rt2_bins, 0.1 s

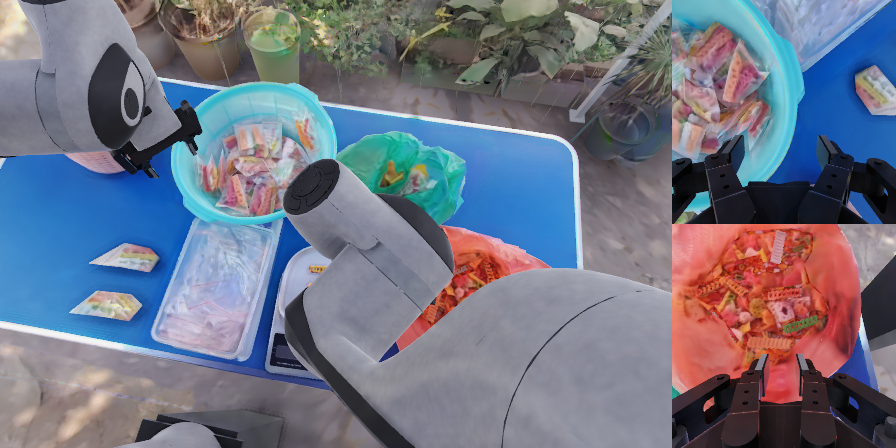R 316 -85 131, -5 -48 -88, -100 8 1, 25. L 464 350 168, 0 0 -100, -76 66 0, 64. Camera 145 9 793, 38 7 -92, 19 -98 0

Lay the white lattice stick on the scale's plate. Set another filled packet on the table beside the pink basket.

0 128 123 128 127 128 127 181 133 125 127 128 128 125 63
